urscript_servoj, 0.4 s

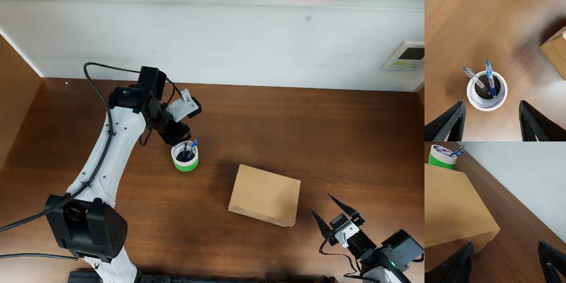R joints -51 59 17 -20 -78 -93, 230 -268 157, 82 53 -19, 54 -66 52, 62. L joints -8 109 105 -69 20 40, 414 134 212, 23 -38 -90, -78 -63 7, 50. Camera 69 33 848, 45 2 -89, 5 -100 0
servoj([-0.8958, 1.0327, 0.3006, -0.3458, -1.3567, -1.6260]) # right
rq_move(89) # right
servoj([-0.1357, 1.9009, 1.8253, -1.1971, 0.3507, 0.6969]) # left
rq_move(121) # left

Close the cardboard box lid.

halt
